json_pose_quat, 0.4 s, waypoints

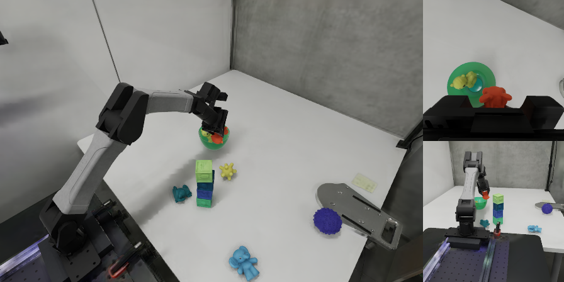R 598 33 141, 63 -2 -78, 23 -95 21, 37. Camera 108 -412 731, 52 51 -69, 70 -71 0
{"arm": {"position": [0.598, 0.033, 0.141], "rotation": [0.063, 0.931, 0.144, 0.329], "gripper": 0.037}}

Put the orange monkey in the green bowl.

{"arm": {"position": [0.618, 0.064, 0.139], "rotation": [0.076, 0.924, 0.117, 0.355], "gripper": 0.000}}
